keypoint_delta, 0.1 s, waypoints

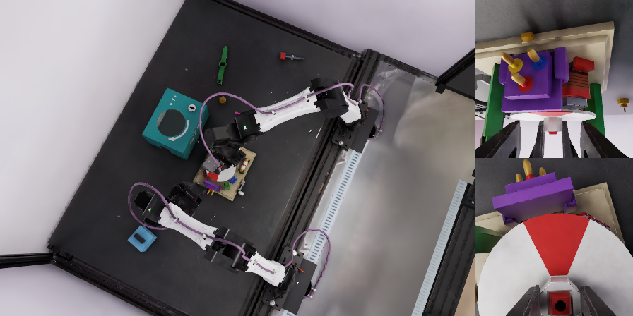R -48 1284 266, -31 87 -37, -76 0 65, 22. L -125 1274 180, 47 70 53, -74 -1 67, 35. Camera 1369, 0 98 22, 100 0 0

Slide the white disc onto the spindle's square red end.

R503499501511498487482498512 L500501500504499497498498503
